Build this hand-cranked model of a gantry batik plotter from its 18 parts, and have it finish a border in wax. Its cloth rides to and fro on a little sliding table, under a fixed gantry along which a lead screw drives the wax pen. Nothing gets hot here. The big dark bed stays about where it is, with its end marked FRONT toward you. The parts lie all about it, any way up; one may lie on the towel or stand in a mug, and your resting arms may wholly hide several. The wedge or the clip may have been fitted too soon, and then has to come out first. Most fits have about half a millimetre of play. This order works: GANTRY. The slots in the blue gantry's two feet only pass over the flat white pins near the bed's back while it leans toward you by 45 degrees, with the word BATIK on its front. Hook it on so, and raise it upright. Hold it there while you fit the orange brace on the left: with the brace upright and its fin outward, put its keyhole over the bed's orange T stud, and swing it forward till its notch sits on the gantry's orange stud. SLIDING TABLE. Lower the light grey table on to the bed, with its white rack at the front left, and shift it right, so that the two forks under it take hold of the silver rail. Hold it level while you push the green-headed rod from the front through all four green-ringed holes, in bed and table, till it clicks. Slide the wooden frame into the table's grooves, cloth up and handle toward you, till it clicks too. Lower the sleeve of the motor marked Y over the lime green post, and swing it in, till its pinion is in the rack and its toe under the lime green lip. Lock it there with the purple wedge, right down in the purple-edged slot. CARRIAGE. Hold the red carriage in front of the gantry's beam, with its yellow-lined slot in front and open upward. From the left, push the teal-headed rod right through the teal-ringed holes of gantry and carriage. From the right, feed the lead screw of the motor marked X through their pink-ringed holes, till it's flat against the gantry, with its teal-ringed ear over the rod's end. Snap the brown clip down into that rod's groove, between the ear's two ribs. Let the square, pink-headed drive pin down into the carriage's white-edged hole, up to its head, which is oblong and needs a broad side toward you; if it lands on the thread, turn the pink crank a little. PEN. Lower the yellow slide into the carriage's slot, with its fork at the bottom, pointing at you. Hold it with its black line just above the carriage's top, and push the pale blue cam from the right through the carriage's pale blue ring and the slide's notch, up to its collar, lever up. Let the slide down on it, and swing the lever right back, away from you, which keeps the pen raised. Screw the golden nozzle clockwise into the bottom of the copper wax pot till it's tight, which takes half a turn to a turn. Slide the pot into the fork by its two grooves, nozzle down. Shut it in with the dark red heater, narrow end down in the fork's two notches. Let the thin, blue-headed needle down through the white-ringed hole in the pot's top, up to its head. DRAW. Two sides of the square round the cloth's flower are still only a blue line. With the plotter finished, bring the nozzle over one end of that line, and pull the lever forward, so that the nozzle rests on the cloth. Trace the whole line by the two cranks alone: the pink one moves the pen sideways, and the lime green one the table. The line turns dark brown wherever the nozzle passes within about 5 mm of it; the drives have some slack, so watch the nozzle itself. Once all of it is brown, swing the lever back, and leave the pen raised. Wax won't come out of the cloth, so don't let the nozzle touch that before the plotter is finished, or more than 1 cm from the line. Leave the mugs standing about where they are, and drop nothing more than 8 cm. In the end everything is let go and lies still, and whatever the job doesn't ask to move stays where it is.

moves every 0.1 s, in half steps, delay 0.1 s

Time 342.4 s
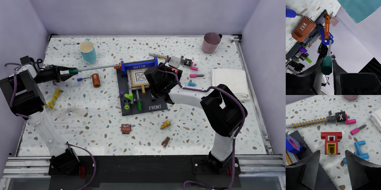C561 R536709397544532584589499454057 L421708399580536549490429570018

R496496498
hold
hold
hold
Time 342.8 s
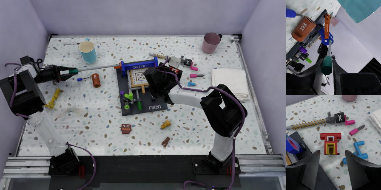C561 R536708396545531584588499453057 L421708399580536549490429570018

hold
R500512515500496500500
R500520526499494502500
R501526533499492502500
R506534531496494498500
R514534528496496498500
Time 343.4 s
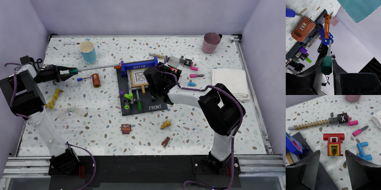C561 R535711399543530585589499455057 L421708399580536549490429570018

R516528522
R515524520496498500500
R514522517
R514522517
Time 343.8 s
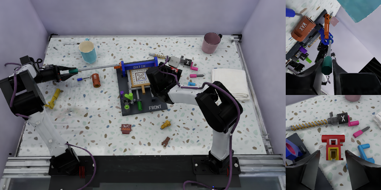C561 R537713401544530585589499454057 L421708399580536549490429570018

R507516514
R502508512500498500500
R500506509
R501506507
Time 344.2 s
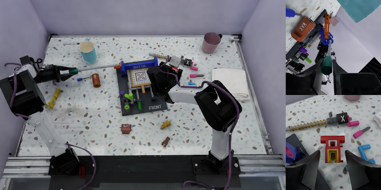C561 R537714402544530585589499454057 L421708399580536549490429570018

R504506506
R504506506
R506506507
R506506507
R505506504
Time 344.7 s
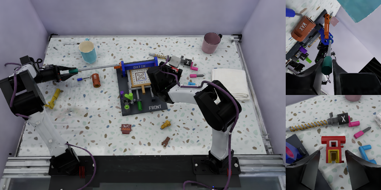C561 R537714402544530585589499454057 L421708399580536549490429570018

R503506503
R503504503
R501504503
hold
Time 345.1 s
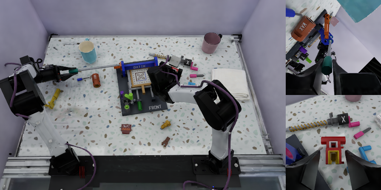C561 R537714403544530585589499454057 L421708399580536549490429570018

hold
hold
hold
hold
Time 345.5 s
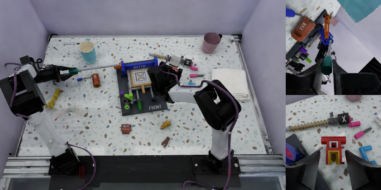C561 R537715403543530585589499455057 L421708399580536549490429570018

R501500498500500500460
R501500498500500500460
R501500498500500500460
R501500498500500500469
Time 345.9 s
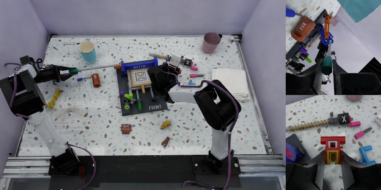C561 R537715403543530585589499455032 L421708399580536549490429570018

R501500498500500500469
R501500498500500500469
hold
hold
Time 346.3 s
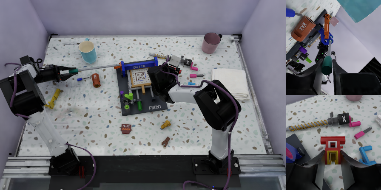C561 R537715403543530585589499455032 L421708399580536549490429570018

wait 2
R498466495494496498490
R494434489489492495490
R494396469486486496490
R491362455487482501490
R487338449489478506490
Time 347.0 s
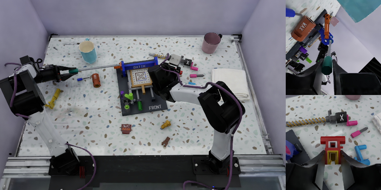C561 R539706398540537584591493460032 L421708399580536549490429570018

R476336446488472508490
R455354448482464507490
R443374451476456505490
R424408465472452505490
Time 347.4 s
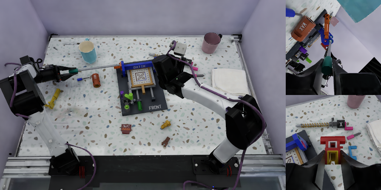C561 R535687393527543586596495472032 L421708399580536549490429570018

R412434472468448503490
R403452488471448507490
R397468501473448508490
R398494519478454510490
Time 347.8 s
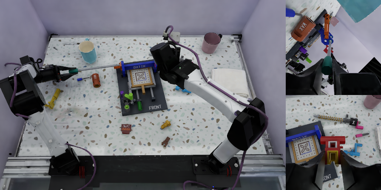C561 R523678392507555583600497494032 L421708399580536549490429570018

R401506531484458511490
R409506539492466514490
R419514545497472512490
R431516548500478511490
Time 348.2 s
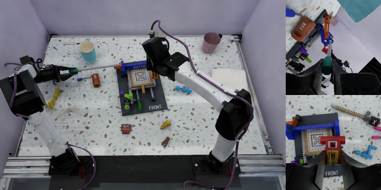C561 R511687395492566575599499512032 L421708399580536549490429570018

R443514551502484510490
R450500550506488511490
R458482556510492513490
R464466558513496515490
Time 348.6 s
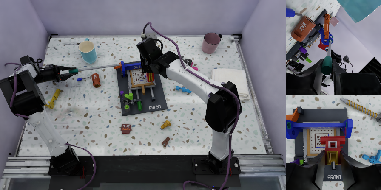C561 R506697398489571569598498518032 L421708399580536549490429570018

R469456561516498513490
R473454556516498513490
R475458548516498513490
R476456540514498513490
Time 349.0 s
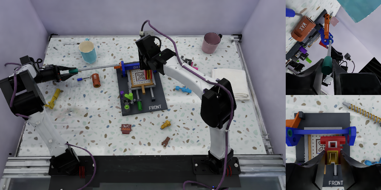C561 R504698404488571570598499518032 L421708399580536549490429570018

R478460530515498511490
R481462524513500510490
R483466519512500507490
R484472517510500507490
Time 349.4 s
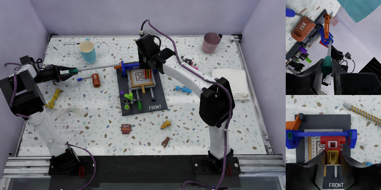C561 R504698405487570570598500518032 L421708399580536549490429570018

R484472517510500507490
R486472518510500507490
R486472518510500507490
R486470518512500507490
R484470517512500507490
R486470518512500507490
R488472517510502507490
R492476514508502506490
R493478510507502503490
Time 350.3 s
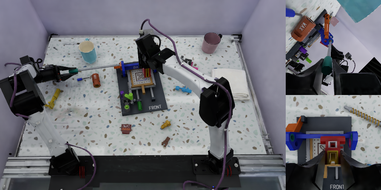C561 R503697406486569571598501518032 L421708399580536549490429570018

R496482509506502502490
R498488506
R499494502
hold
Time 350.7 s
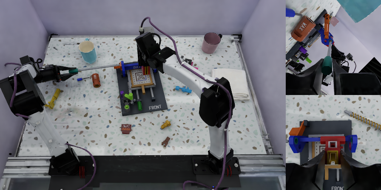C561 R502694407486566574598502517032 L421708399580536549490429570018

R501504498
R501504498
R499504497
R499504497
R501504498
R502502496
R502502496
R502502496
R502502496 L503494503503498503490
L507490505504498506490
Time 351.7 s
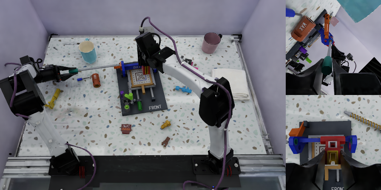C561 R502695407486566574598502517032 L421708399579536549490429569018

R502502496 L513490506502498505490
L518492504
L519500502
L520506500
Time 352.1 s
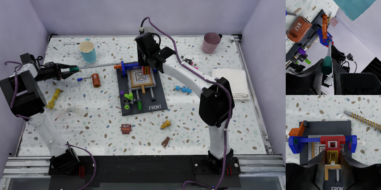C561 R503695407486566574598502517032 L423706401579537550491427568018

L520508498
L526508496
L526508496
L526512496496502498490
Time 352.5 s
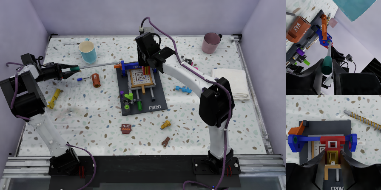C561 R503695407486567573598501517032 L423706401577537552490427567018

L527518494493504495490
L527516492492506494490
L527514492492506494490
L527514492492506494490
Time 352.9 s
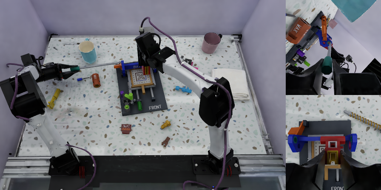C561 R503695407486567573598501517032 L423706401577537552490427567018

L527514492492506494490
L527514492492506494490
L527514492492506494490
L526514491493506495490
L525514493493506495490
L525514493493506495490
L525514493493506495490
L525514493493506495490
L525514493493506495490
L525514493493506495490
L508512492490506498490
L490508493487504499490
L478506495488504502490
L469506495491504500490
L459506495496500500490
L448506495499496497490
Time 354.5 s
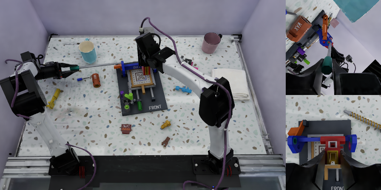C561 R503695407486567573598501517032 L422705401579540547493430571018

L465506491
L478506490501496498490
L488504493
L492506494
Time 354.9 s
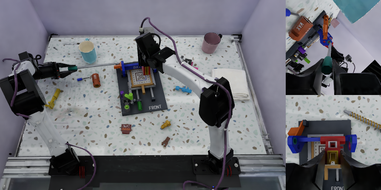C561 R503695407486567573598501517032 L420706401578540548492431572018

L493506495
L497504497502498501490
L498502499
L498498499
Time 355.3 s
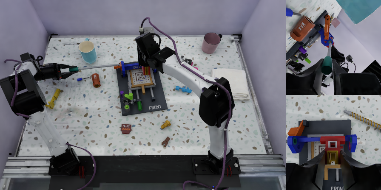C561 R503695407486567573598501517032 L422707401579540546492431572018

L496498498
L492500499500496500490
L489498500501496498490
L487496499
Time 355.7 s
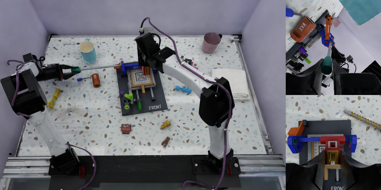C561 R503695407486567573598501517032 L423708400579540546492432573018

L487496499
L486496498
L487496499
L486496498
L486496498
L487496499
L490496498
L492496499
L492496499
